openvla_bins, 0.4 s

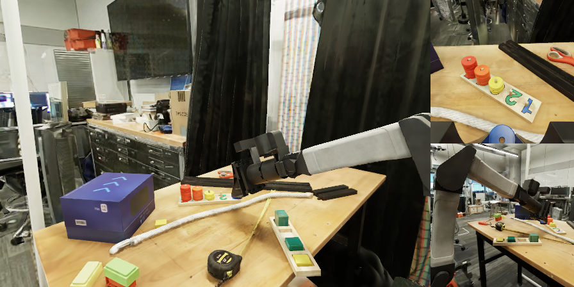R 72 154 728, -57 28 78, 77 -16 62, 32. Camera 393, -2 -97 -23

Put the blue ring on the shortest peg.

137 125 156 129 139 131 67
